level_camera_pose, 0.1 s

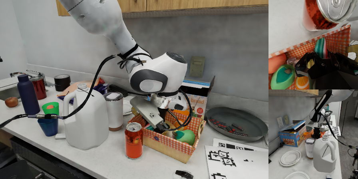R 64 416 553, -18 95 24, -59 -30 75, 45. Camera 448, 0 38 93, 100 1 0
R516604388482595524441470575045

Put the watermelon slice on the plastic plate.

R516597388482596523442471576005
